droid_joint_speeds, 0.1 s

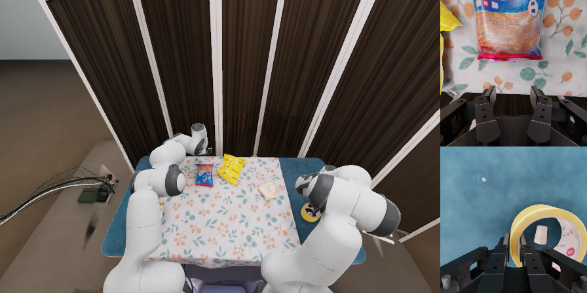R joints -38 21 7 -132 -6 153 24, 454 -518 51, 0 0 -100, -99 10 0, 12. L joints 5 49 -17 -78 22 138 113, 787 148 106, 24 1 -97, -4 100 0, 48. Camera -122 -11 1104, 71 3 -71, 3 -100 -1

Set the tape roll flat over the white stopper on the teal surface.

[0.00, -0.05, 0.01, -0.01, 0.01, -0.03, 0.00, 1.00, -0.01, 0.07, 0.01, 0.05, 0.00, 0.03, 0.00, 0.44]
